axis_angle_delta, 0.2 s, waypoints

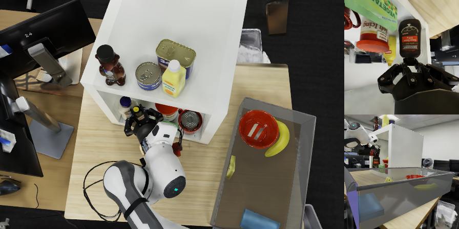R 658 103 197, 79 40 -47, -45 89 0, 31. Camera 355 -24 1085, 31 0 -95, 2 -100 0

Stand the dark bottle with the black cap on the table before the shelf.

position: -3.3 0.9 0.9; rotation: 0.44 0.05 0.89 0.1; gripper: 0.0
